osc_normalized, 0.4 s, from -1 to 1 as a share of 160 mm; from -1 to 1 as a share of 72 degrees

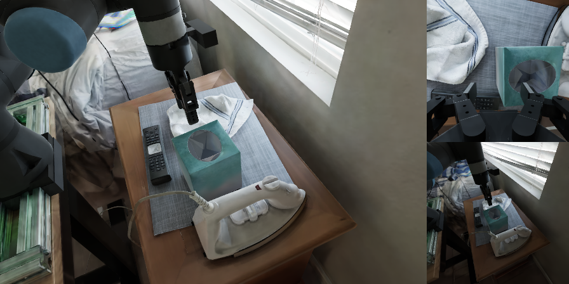R 366 -51 177, 1 -15 -99, 1 -99 15, 62. Camera 289 -492 554, 18 65 -74, 91 -39 -12

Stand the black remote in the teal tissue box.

[-0.079, 0.228, -0.177, -0.045, 0.107, 0.221, -0.47]
